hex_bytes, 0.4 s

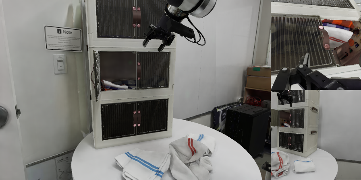R 75 -40 797, -46 76 47, -85 -20 -49, 87. Camera 485, 0 20 98, 100 0 0

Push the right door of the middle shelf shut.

done
